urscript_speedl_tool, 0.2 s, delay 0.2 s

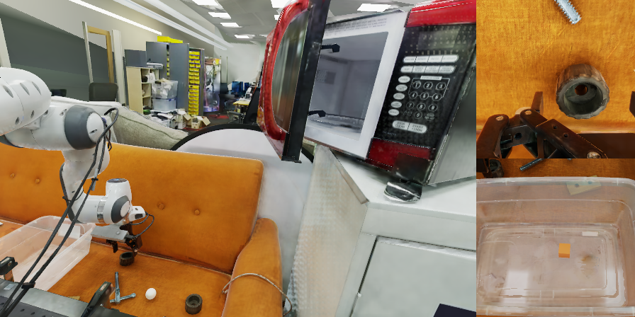R -424 754 811, 2 100 -1, -98 2 19, 87. Camera 790, 3 33 94, 100 -8 0

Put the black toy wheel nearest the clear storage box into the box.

speedl(in_tool([0.000, 0.000, 0.027, 0.00, 0.00, 0.00]), a=5)
rq_move(1)
